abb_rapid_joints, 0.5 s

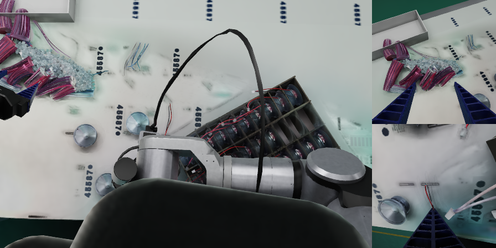R joints -53 -10 80 -95 -43 74 3, 157 109 12, 0 22 -97, 3 -97 -22, 1. L joints 27 50 14 -124 57 45 98, 333 372 147, 68 -18 -71, -26 -97 0, 71. Camera 142 -1 895, 20 3 -98, 15 -99 0
T_ROB_R: MoveAbsJ [-52.7,-10.2,80.3,-94.6,-43.1,74.3,2.6], vmax, fine, tool0;
T_ROB_R: g_MoveTo 1.3;
T_ROB_L: MoveAbsJ [26.7,50.1,14.4,-123.8,57.1,44.5,97.9], vmax, fine, tool0;
T_ROB_L: g_MoveTo 70.8;

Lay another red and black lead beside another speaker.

T_ROB_R: MoveAbsJ [-52.7,-10.1,80.5,-94.9,-42.5,74.4,3.0], vmax, fine, tool0;
T_ROB_R: g_MoveTo 14.3;
T_ROB_L: g_MoveTo 71.8;
